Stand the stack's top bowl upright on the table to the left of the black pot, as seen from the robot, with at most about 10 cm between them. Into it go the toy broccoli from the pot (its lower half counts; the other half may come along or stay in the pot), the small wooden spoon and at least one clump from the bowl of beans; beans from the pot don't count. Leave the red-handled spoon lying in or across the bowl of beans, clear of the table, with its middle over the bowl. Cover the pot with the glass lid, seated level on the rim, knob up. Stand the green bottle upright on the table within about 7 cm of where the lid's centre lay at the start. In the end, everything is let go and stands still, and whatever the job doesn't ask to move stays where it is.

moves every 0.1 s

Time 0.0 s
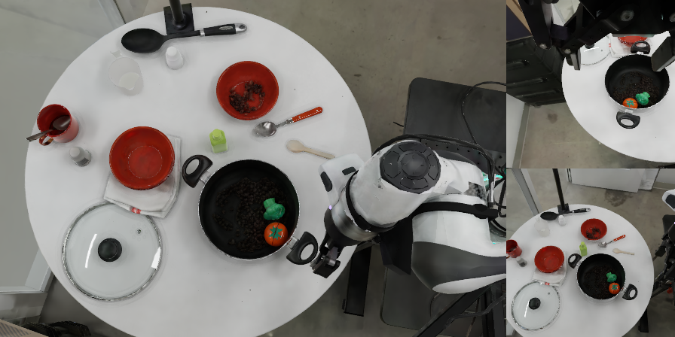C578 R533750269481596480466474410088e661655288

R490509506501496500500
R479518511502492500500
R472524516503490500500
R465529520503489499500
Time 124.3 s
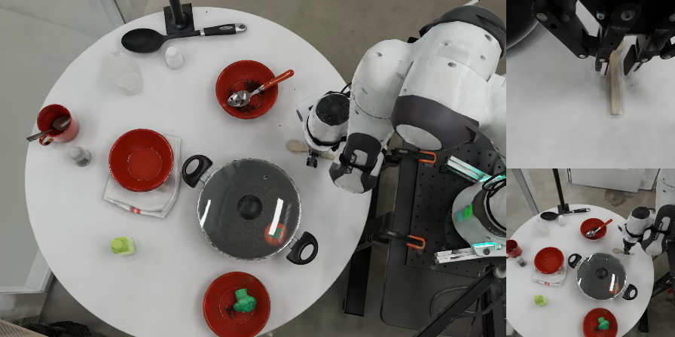C578 R545858339501600500470500405027e574691324

R496508501
R497507501500500501473
R498506501500500500473
R499504500500500500476
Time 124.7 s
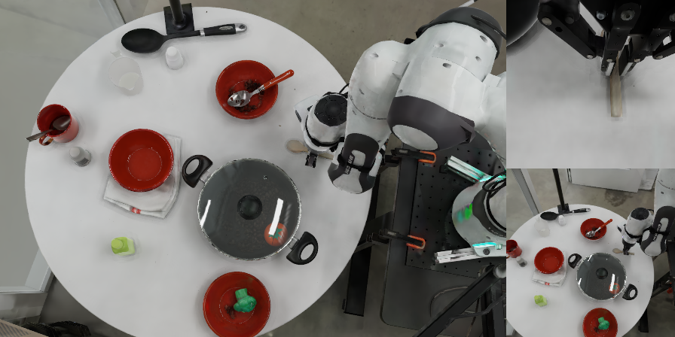C578 R544860339501600500470500404012e573693324

R499501500500500500487
R499501500500500500489
R499501500500500500489
R500501500500500500489
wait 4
R500486500
R500471500
R500451500
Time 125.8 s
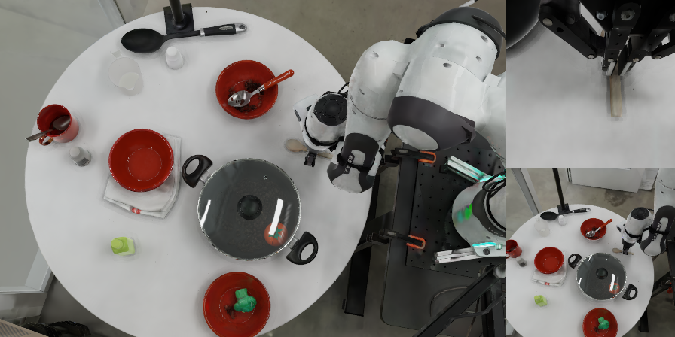C578 R543859339500600500470500404011e574691324

R502433499
R507440496
R511454494
R513470492
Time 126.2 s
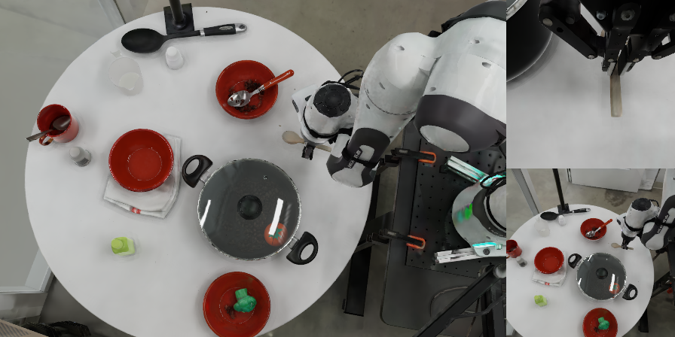C578 R541846341498600502470501405011e579682321

R514482491498500498490
R512488492498500498490
R511489493
R508489494
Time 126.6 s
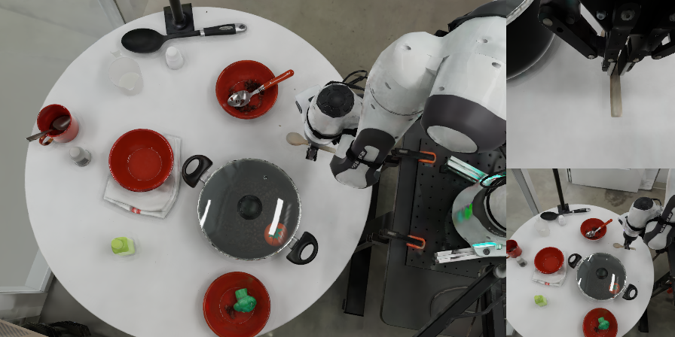C578 R543845339500600501470501405011e581679320

R504490497
R502493499
R501497500
hold
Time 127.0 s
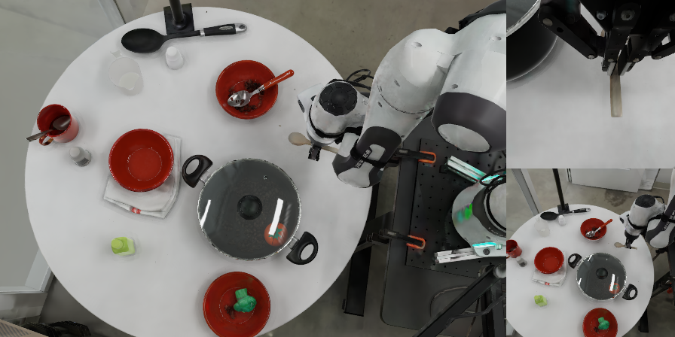C578 R544842339500600500470500405011e584677320

R499502500
R499503500
R498503500
R499503501
R499503501
R499503501
R499503501
R499503501
R498502501
R498502501
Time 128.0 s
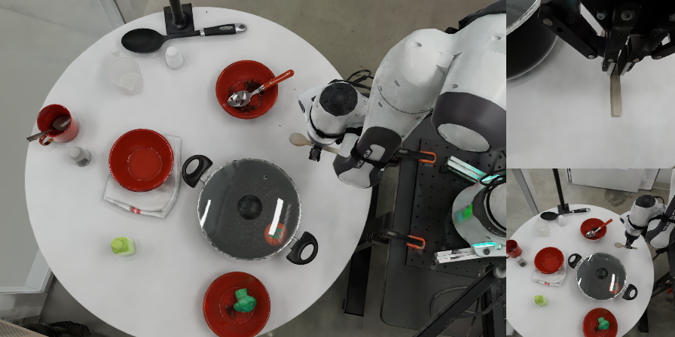C578 R545842339501600500470500405011e584677320

R497501501
R498501501
R498501501
hold
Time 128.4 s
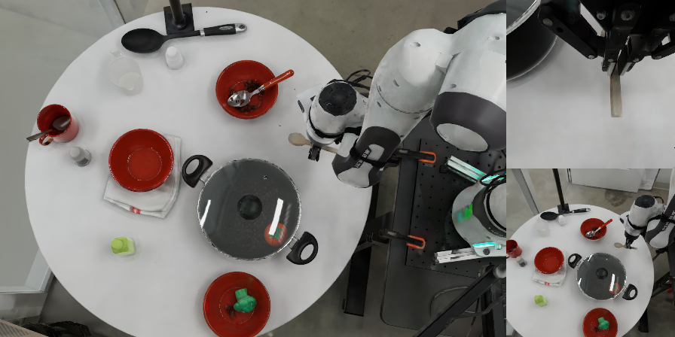C578 R544843339500600500470500405011e583677320

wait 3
R499484497500500499490
R498469495500501499490
R494450486499502498490
R493435477499503497490
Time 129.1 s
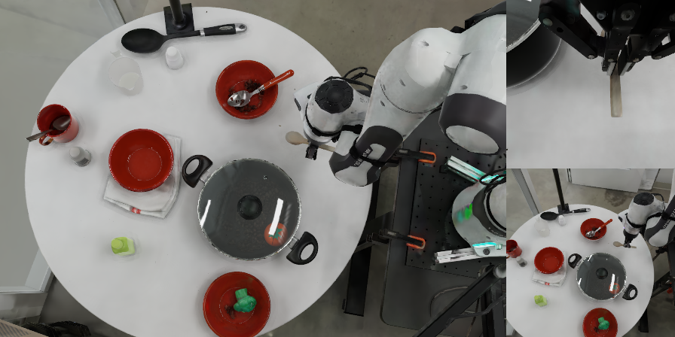C578 R541837338501600500471500404011e586673317

R490431462498504496490
R489434450498505496490
R489448445499505496490
R491462445499505496490
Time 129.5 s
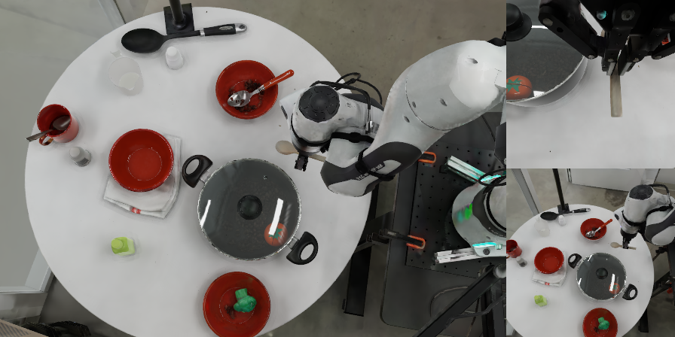C578 R534821326504600498469500405011e596664308

R493473450499505497490
R493480453499505497490
R491483455499505497490
R489484456499505496490
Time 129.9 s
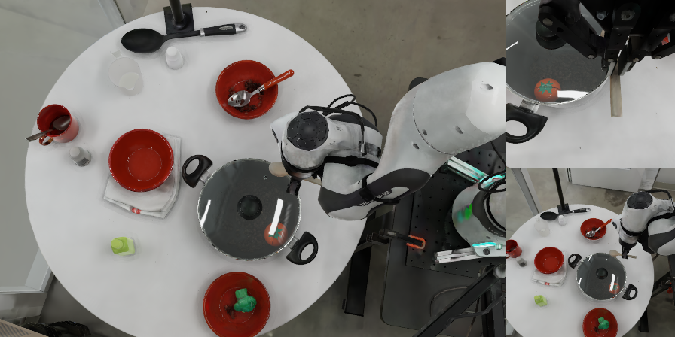C578 R530816312506600498468500405011e598661302

R486486455498505496490
R484488454498505497490
R484489454499505497490
R484493454499505496490
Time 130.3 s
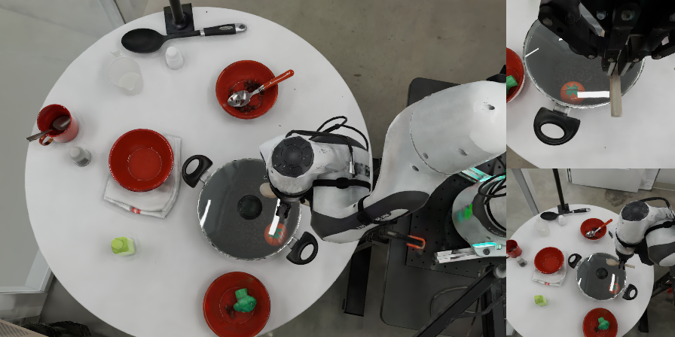C578 R525813299507600497466499406011e597661298

R483496453499505496490
R482499454498505496490
R481501453498505496490
R481503453498505496490
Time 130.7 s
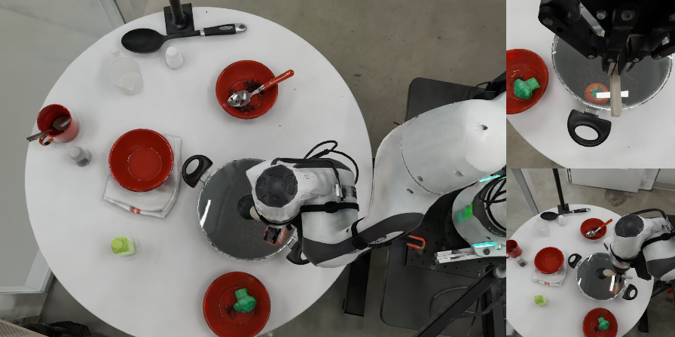C578 R519812286508600496465499406011e594663295

R481504453498505495490
R481505453499505495490
R481506453499505495490
R481507453499505495490
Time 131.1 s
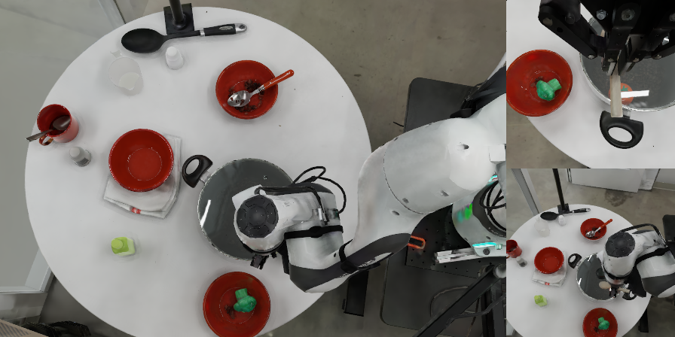C578 R513813273511599495463499407011e589666292

R481509453499505495490
R481511453499505495490
R481512454499505496490
R481513454499505496490
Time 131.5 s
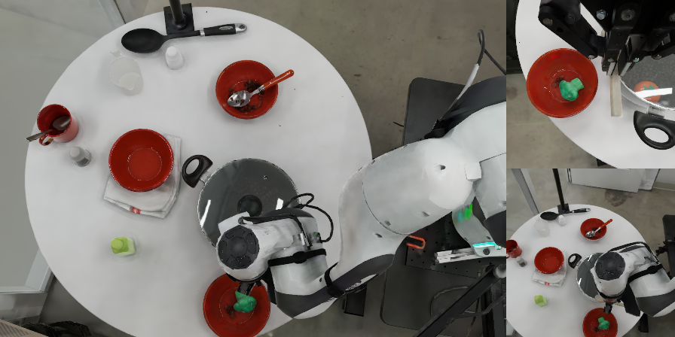C578 R507816259512599493461499408011e582671288

R481514455499504495490
R481514455499504495490
R481517456499504495490
R481520456500505495490
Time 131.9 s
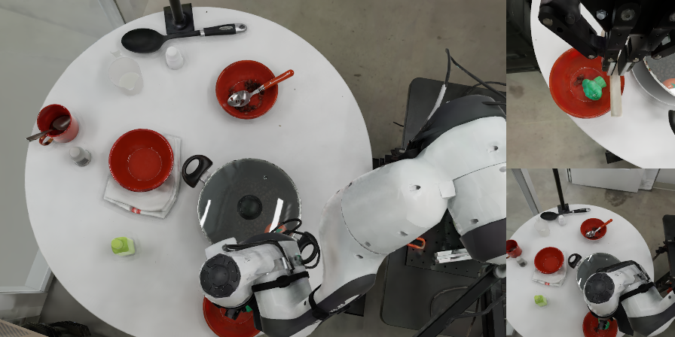C578 R501819247514599492460498409011e576678284

R482522457500505495490e476532478
R486531465500504495490
R490539475500504495490
R493545483500505495490
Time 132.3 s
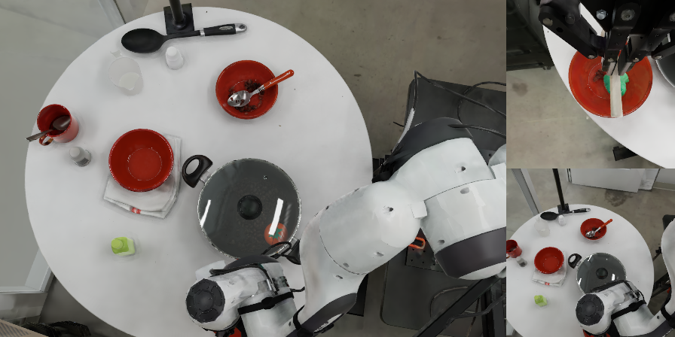C578 R497828237517598491458499409011e569686280

R495546490500505495490
R496543494500504497490
R496537495500504498490
R496530495500504499490
